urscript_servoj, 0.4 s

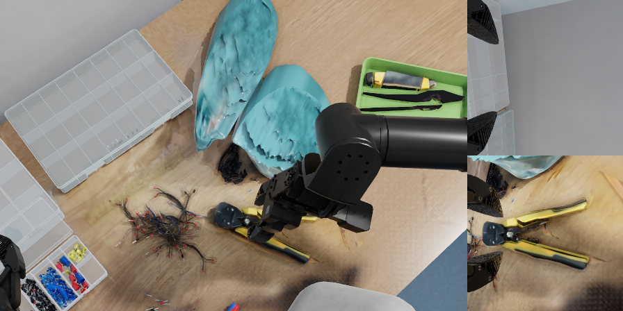R joints -31 -55 45 -118 88 -69 39, 363 -188 64, 28 20 -94, -58 82 0, 51. L joints -2 9 2 -120 9 42 -6, 595 228 231, 96 -14 -26, -14 -99 0, 92. Camera 153 45 1126, 29 -25 -92, -65 -76 0
servoj([-0.5427, -0.9652, 0.7857, -2.0588, 1.5315, -1.2088, 0.6848]) # right
rq_move(115) # right
servoj([-0.0331, 0.1519, 0.0419, -2.0907, 0.1546, 0.7396, -0.0968]) # left
rq_move(0) # left

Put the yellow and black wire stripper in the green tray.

servoj([-0.5511, -0.9462, 0.8063, -2.0348, 1.5988, -1.2081, 0.6260]) # right
rq_move(28) # right
